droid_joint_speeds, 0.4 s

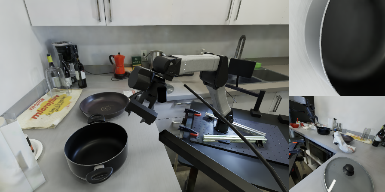R joints 48 121 124 -68 12 -54, 369 307 187, 45 18 -88, 88 12 47, 51. Camera 147 779 543, 33 -83 -45, -93 -36 0

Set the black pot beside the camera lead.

[0.07, 0.37, 0.65, -0.35, -0.04, -0.12, 0.32]
